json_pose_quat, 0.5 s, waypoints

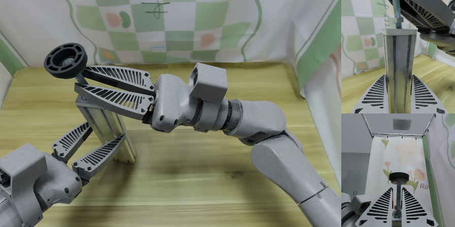R 458 176 357, 5 92 38, 100 -5 0, 23. L 450 185 192, 79 -51 -34, -54 -84 0, 66. Camera 232 47 637, 51 0 -86, -2 -100 -1
{"right": {"position": [0.458, 0.176, 0.357], "rotation": [0.574, -0.404, -0.383, -0.601], "gripper": 0.023}, "left": {"position": [0.450, 0.185, 0.192], "rotation": [0.163, 0.785, -0.233, 0.550], "gripper": 0.066}}

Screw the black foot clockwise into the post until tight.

{"right": {"position": [0.456, 0.177, 0.357], "rotation": [0.510, -0.442, -0.339, -0.656], "gripper": 0.000}, "left": {"rotation": [0.164, 0.786, -0.232, 0.549], "gripper": 0.025}}
